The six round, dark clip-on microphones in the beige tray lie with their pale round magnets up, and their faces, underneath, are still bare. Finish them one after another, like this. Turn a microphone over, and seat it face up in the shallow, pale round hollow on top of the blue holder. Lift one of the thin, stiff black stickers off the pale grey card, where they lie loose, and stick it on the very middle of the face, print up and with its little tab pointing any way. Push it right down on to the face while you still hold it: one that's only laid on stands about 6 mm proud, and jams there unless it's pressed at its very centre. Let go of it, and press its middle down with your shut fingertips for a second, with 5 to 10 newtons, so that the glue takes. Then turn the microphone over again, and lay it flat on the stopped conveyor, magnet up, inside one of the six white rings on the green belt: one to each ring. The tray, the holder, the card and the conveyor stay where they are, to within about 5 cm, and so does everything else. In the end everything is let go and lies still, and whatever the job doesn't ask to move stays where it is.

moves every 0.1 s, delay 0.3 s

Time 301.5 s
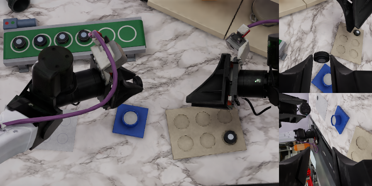C569 R528685319409538517540590516044 L499680329588528539545483412030

R530509477505493471500 L475526530477481521490
R528507482507493472500 L474523530477481521490
R527505485508494472500 L474521528478480520490
R524506487509494472500 L474520527478480520490
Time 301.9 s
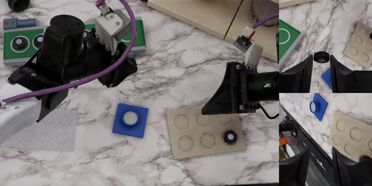C569 R538688314423562514563573526044 L495681341574547548562480424030

R522507487509494472500 L474520525478480520490
R520510489509494472500 L473521525477480520490
R520515488508495472500 L472521524477480519490
R518520487506495472500 L471521521477480519490
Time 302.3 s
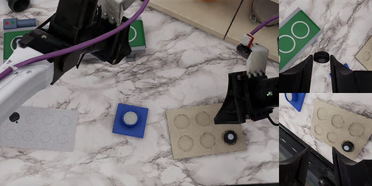C569 R545691311440579517578552535044 L491684353556566550578480440030

R516521488505496474500 L472521515478481518490
R513516493506497479500 L475518507481484515490
R511513497507498483500 L476517501483487514490
R509511499507499486500 L478516498484489512490
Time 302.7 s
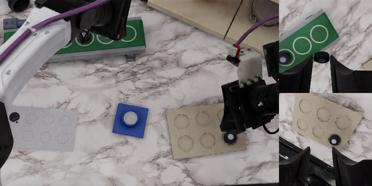C569 R550695309461590520585527544044 L487687364536581547589484458030

R506509500507499488500 L480513500486490510490
R504507500506499490500 L482513499488491509490
R503506500505500491500 L482513496488492508490
R503506500504501494500 L484512495490494507490
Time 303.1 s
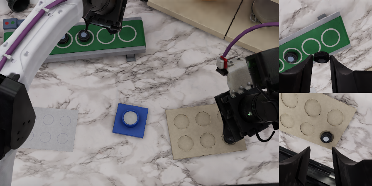C569 R552699307475594522587511548044 L484690369523588541595489471030

R502507500503501496500 L486511495492495506490
R502509498502501498500 L486513495492496505490
R501507498 L487510495493497504490
R500506498 L489507497495498503490
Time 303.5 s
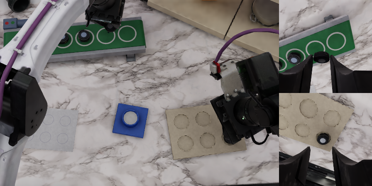C569 R553701308482595526586503550044 L482692371516592536597492477030

R499503498 L489506495495498503490
R500503498 L491504495496498503490
R500503497 L492504495496498503490
R500503496 L492504496496498502490
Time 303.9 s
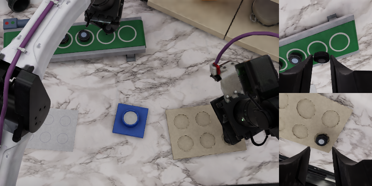C569 R553702308483595527586502550044 L481694371514593534597494479030

R500502496 L493504497497499502490
R499501498 L494504497497499501490
L496502498
R499498501
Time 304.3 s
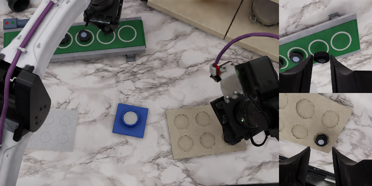C569 R553703307483595527586501550044 L480695371512594533598495480030

hold
L502499501
L502499501
L502499501
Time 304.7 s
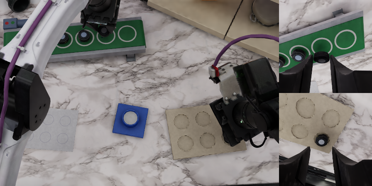C569 R553704307484595527586501550044 L478696370510595530598495481030

hold
hold
hold
hold
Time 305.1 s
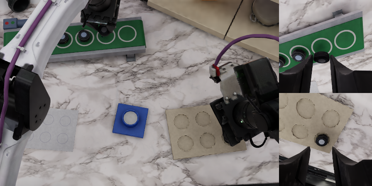C569 R553703307484595527587501550044 L479695370511595531598495481030

hold
R500505500 L501505500
R499509500 L501509502
R499514500 L500511501
R499517501 L500512501
R499517502 L499512499
R499514502 L499508500
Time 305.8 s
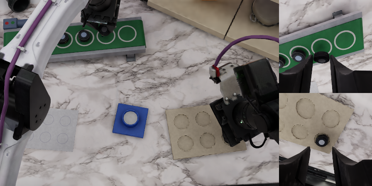C569 R553704307483595527587501550044 L479695370511594531598495481030

R499513502 L499505500
R499512502 L499503500
R500513501 L499501500
R500514500
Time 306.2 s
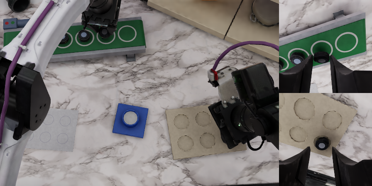C569 R553707307483595528587501550044 L479698370510595530598495481030

R500513500
R500511501 L499498500
R500508501 L500496501
R500506501 L500494501
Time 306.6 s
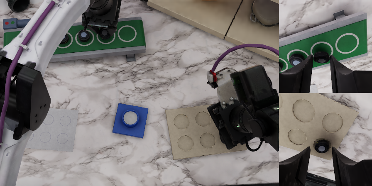C569 R553710307483594528587501550044 L479699370510595530598495481030

R501506500 L500494501
R501506499 L500494501
R501506499 L500494501
R501505499 L500494501
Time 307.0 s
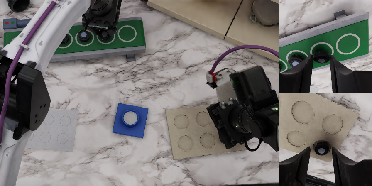C569 R553711307483594529587501550044 L478700370510595529598495481030

R501503499 L500495501
L500495500
L500496500
L500496500
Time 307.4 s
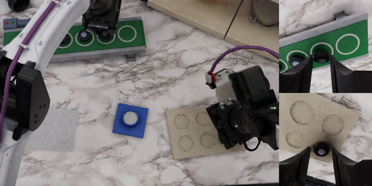C569 R553712307483595527587501550044 L479700370510595530598495481030

L500498500
hold
hold
hold
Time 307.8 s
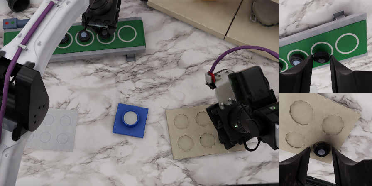C569 R553712307483595527587501550044 L479699370511595531598495481030

R500500500500500500474 L500504500500500500521
R500500500500500500474 L500507500500500500521
R500500500500501500481 L499507500500500500520
R500500500500500500489 L500507499
R500495501500500500489 L500497499501501500500
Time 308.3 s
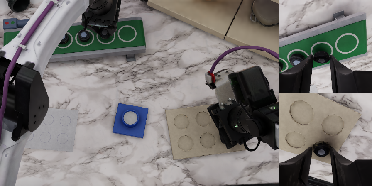C569 R553712307483595527587501550033 L479699370511595531598495481038

R500490502500500500489 L501489499502502499500
R497480502499501504490 L503478493506507494500
R495471503498502508490 L504470486510512490500
R489464506496503516490 L507469477513516487500
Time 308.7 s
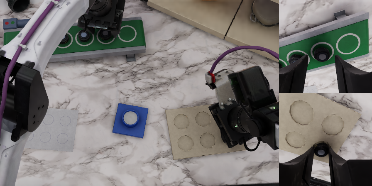C569 R553712307483595527587501550029 L478700370511595531598495481049

R485461507495504522490 L512466479518518483500
R479464504493504526490 L518473480520520482500
R474467500491504528490 L521483479519521482500
R469469499490503530490 L522490478519521482500
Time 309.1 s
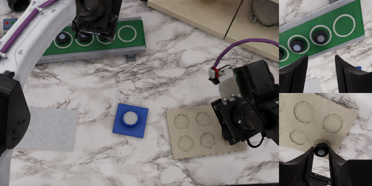C569 R552707308479594525588507548029 L477692362519592535596490473049

R467470501490503531490 L524493475519522482500
R466472502490503532490 L525494473519522481500
R466473502490503532490 L526491472520522481500
R465473503490504532490 L526491472521522481500
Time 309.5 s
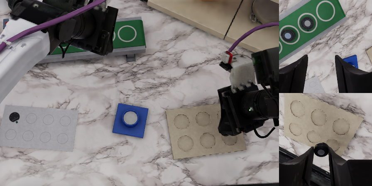C569 R548701310459589521586530541029 L478685352539581544588482456049

R464471507492504533490 L526492471521523481500
R463471510493504533490 L527493469520523481500
R463472511493504533490 L528492468520523481500
R464474509493504533490 L528492467520523481500
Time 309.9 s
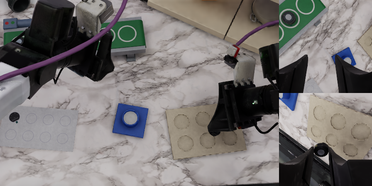C569 R540697309439578514578554532029 L480684341557566548577477440049

R465477506492504534490 L528492465521523481500
R465478505492504534490 L529491465521524481500
R465476506492503534490 L530491465521523481500
R465474509493503534490 L532489466521523481500
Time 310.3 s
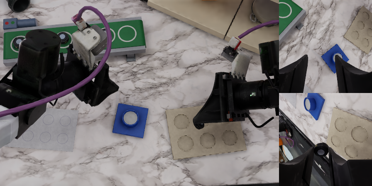C569 R532693311422561513563575522029 L485684330574549546562477425049

R464472508495502534490 L533489466521523481500
R464472507496501533490 L535489470520522481500
R467471507497501531490 L535491475518520482500
R474469508500500526490 L529496482513516486500
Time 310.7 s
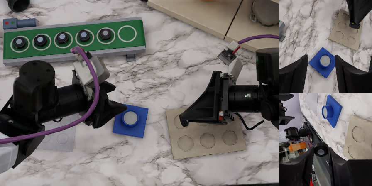C569 R524692312410541515542590507029 L491683319588529538544483412049

R476468506502500524490 L525497487511513488500
R478469504503500523490 L522495491510511490500
R481472502503499520490 L519499492507510492500
R487476501504499514490 L517502493504508495500
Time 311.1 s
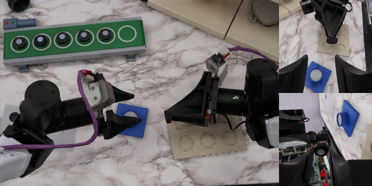C569 R515691314404521518520598496029 L499681313596511526526493404049

R493478501506500509490 L516502495502506496500
R496480500507500506490 L516501497501504498500
R497487499505499504490 L515502498500503498500
R497491499504499502490 L515504500
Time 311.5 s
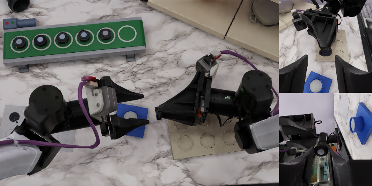C569 R511688315402506518505600493029 L504680312598503520520500402049

R497494499503499501490 L515506502
R497496499503499501490 L513508502
R498496499 L510507503
R499497500 L507507503
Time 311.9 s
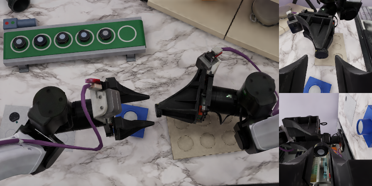C569 R510685315402502519501600496029 L506679311599501517517501401049

L506507503
L506507503
L506507503
L505506503
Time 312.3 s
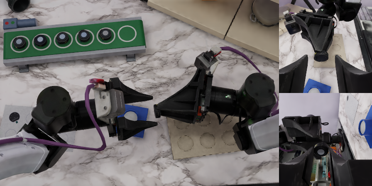C569 R510684315402501518501600498029 L508679311599501516516502401049

L503503502
L502500501
hold
hold
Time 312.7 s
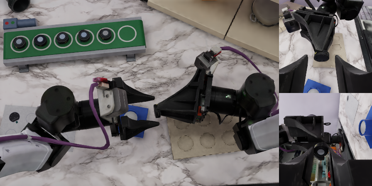C569 R510684315402501518501600498029 L509681312599501516516500401049

hold
hold
hold
L499501500499500501460
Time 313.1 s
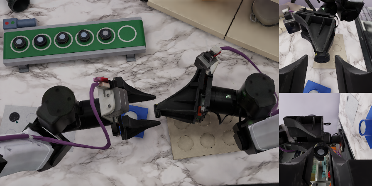C569 R510684315402501518501600498029 L509681312599501517517500401049

L499501500499500501460
L500501500500500501461
L500501500500500501471
L500501500500500501471
L499501500500500501471
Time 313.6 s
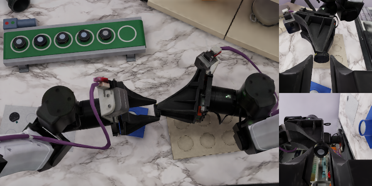C569 R510684315402501518501600498029 L509681312599501516516500401029

hold
hold
hold
hold
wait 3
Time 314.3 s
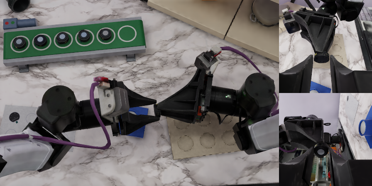C569 R510684315402501518501600498029 L509681312599501516516499401029

R500500501500500500515
R500500501500500500515
R500500500500500500513
L500497500
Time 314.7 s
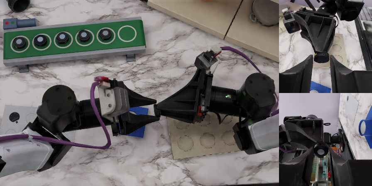C569 R510684315402501518501600498029 L509681312599501516516499401029

L501496500
L500496500
L500496500
R506501500 L500496500
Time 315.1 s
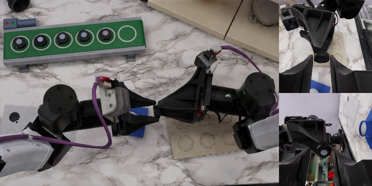C569 R510683315402501518500600498043 L509682312599503516516498401029

R511501500 L501496500
R523502499500499496500 L495499500500500500490
R534503497502499493500 L490502500499499502490
R543503491504498485500 L488505500495497509490
R546502483507495480500 L486508500491495516490
R541506474507492475500 L486514501487493523490
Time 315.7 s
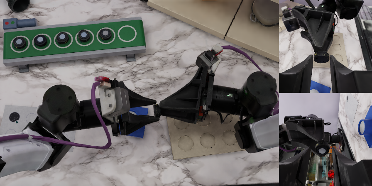C569 R512684316402502518502600498043 L509681312599502516516499401029

R538512472505491472500 L488519503485491527490
R538517468504491469500 L489527504483490530490
R540515463504491466500 L487536501480490532490
R541510460507491463500 L485538498480490533490
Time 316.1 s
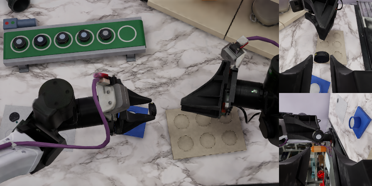C569 R523682316403514520516598508043 L507677312597511520520499402029

R540508458509490461500 L483535498481490533490
R537508456508490461500 L482531498482490532490
R535510457506490462500 L482530498482490532490
R531513461504492465500 L481534497481490533490
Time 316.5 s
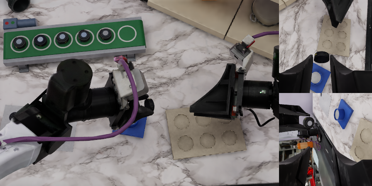C569 R528685314406530517533594512043 L506680315591533525529493405029

R528514467503493468500 L480536495480490533490
R523511472504493469500 L479535494481490533490
R521507476506493470500 L478531494481490533490
R521504479508494470500 L479529494482490532490
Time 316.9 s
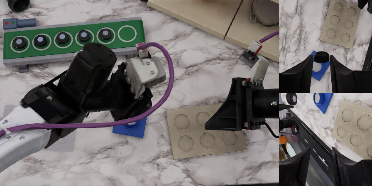C569 R537685306420558517560575526043 L505682317578556527539490409029

R522504481508495470500 L479527493482489532490
R522504482508496470500 L478527491481488532490
R522505483508497470500 L477526490481488532490
R523505484508497470500 L477525489481488532490
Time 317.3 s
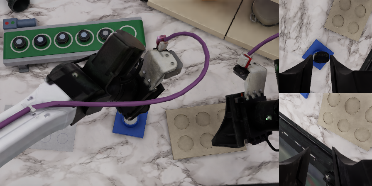C569 R542688298441579517578551537043 L503688319556579523549490414029

R523504486507499472500 L476524488482488531490
R521504489505501478500 L477519486485490525490
R519505490503503481500 L478517485486490524490
R517504491503503484500 L479515486486491523490
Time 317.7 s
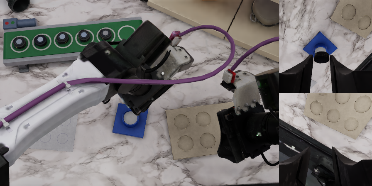C569 R546688294461590522584524548043 L502693321534593516559493419029

R515504491502503486500 L483513489487491522490
R513503492501503490500 L483516488488493520490
R512503493500504493500 L480516485489494518490
R510503494499504495500 L482513485491495515490
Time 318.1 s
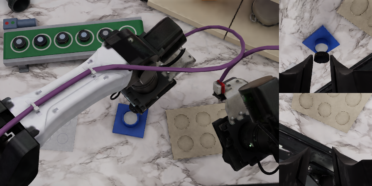C569 R548689292476593527585507552043 L500697320517598509565496424029

R508503493498503496500 L485508487493496511490
R507503493498503497500 L488506489494496509490
R507503493498503498500 L489504490495497508490
R506503494498502498500 L489504491495497507490
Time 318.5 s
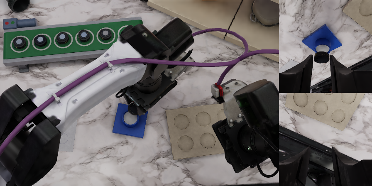C569 R550689292481594529586502552043 L499700320507600504568498426029

R504503495 L489505491495497507490
R503504496 L489506490495497507490
R502503498 L490505491495498506490
R501502499 L493503493497498505490
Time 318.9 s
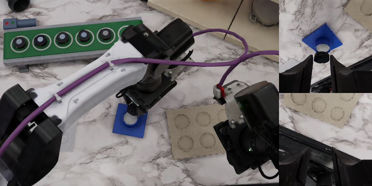C569 R551689291483594529587501550043 L499700320505600503568499427029

L496500496498499503490
L499499498
hold
hold
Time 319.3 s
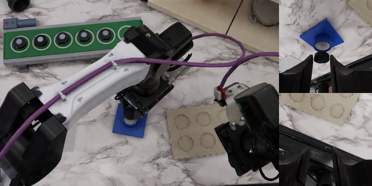C569 R552690290484595527587500550043 L496702318500600499570499429029

hold
L502504502
L503507502
L504509503
L504510503
L504511504
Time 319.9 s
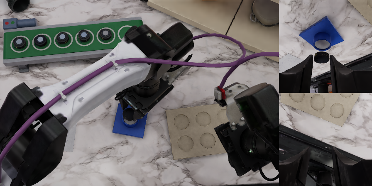C569 R552690290484595527587500550043 L496702317499600499570500429029

L504508504
L503508502
L501509501
L500509500
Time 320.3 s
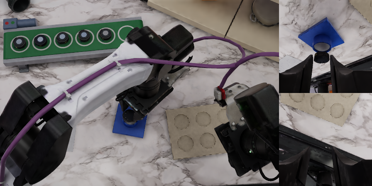C569 R552690290484595527587500550043 L496704317498600497570500429029

L498509499
L498508499
L498507499
L498506499
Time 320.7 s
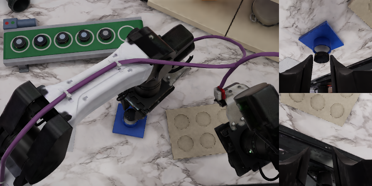C569 R552690290484595527587500550043 L497704318499600499570500429029

L498506499
L499505499
L500503500
hold
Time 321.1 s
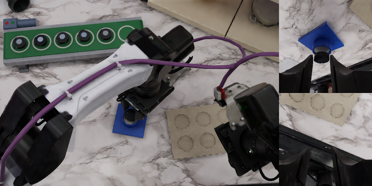C569 R552690290484595527587500550043 L497705318499600499570500429029

hold
hold
hold
hold
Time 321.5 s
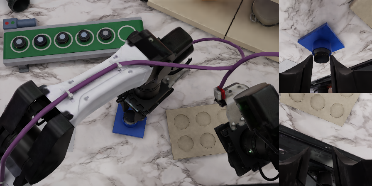C569 R552690290484595527587500550043 L497706317499600499570500429029

L500503500500500500514
L500506500500500500507
L500505500500500500507
L501504501
L501494501
L500487500
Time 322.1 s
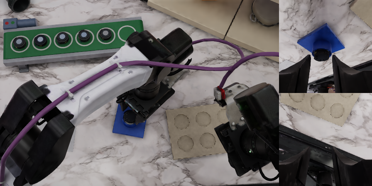C569 R552690290484595527587500550043 L496707317499600498570500429037

L493479501500498499500
L488471502501497499500
L475469504501492498500
L463468506502488498500
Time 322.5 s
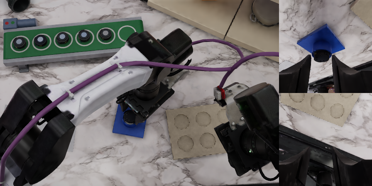C569 R552690290484595527587500550043 L496707317499600498570500429037

L453471506502485497500
L451478506502484498500
L453486505502485498500
L457492505503485497500
